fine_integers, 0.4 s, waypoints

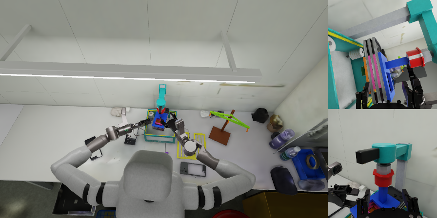R 488 -56 262, 83 56 -1, 56 -83 1, 70. L 492 52 192, 45 -89 -7, -23 -19 95, 70. Camera -126 -46 1235, 57 1 -82, 3 -100 1
48794,-5580,26230,-18969,-5885,-18836,6962,49198,5191,19153,16673,1404,5867,6990

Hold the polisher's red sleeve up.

49310,-4593,27504,-18947,-5511,-19079,6994,49694,5442,18348,16173,2060,4608,6986
